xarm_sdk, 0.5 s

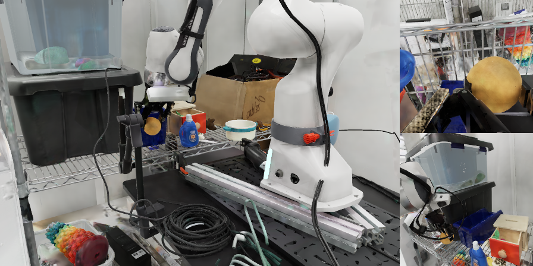R 571 131 109, 29 4 -96, 0 100 4, 55. Camera -555 552 457, 84 -46 -30, -48 -88 0
arm.set_servo_cartesian([570.8, 130.7, 109.4, 177.7, 16.7, 179.1])
arm.set_gripper_position(537)

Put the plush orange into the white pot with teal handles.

arm.set_servo_cartesian([547.2, 48.2, 181.3, 179.9, 11.4, 179.9])
arm.set_gripper_position(144)
